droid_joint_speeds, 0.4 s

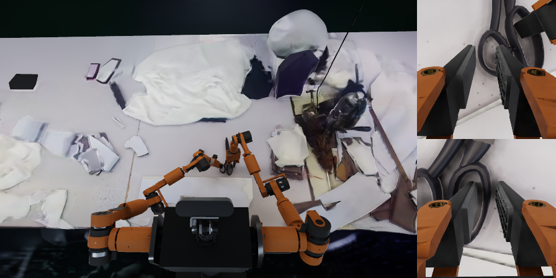R joints 148 -98 -110 -40 12 97 6, 535 -142 18, 0 -1 -100, 22 -98 1, 18. L joints -116 -105 147 -72 -15 74 -39, 518 -60 45, 21 -36 -91, -38 -88 27, 19. Camera -143 -28 1472, 52 2 -85, 0 -100 -2

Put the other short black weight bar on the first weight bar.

[0.00, 0.00, 0.00, 0.00, 0.00, 0.00, 0.00, 0.73, -0.04, 0.09, 0.05, -0.22, -0.07, 0.15, -0.08, 0.72]
